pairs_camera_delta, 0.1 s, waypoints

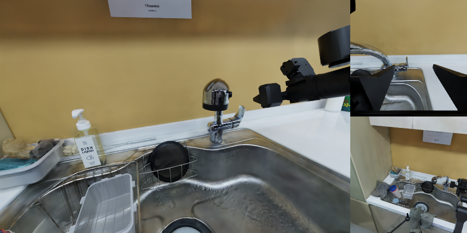R 307 -62 429, -20 3 98, 97 -14 20, 86. Camera 276, -7 -95 -31

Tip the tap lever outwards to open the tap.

position x=-2 y=+14 z=+26 rotation rx=+2.8 ry=-1.0 rz=+0.5
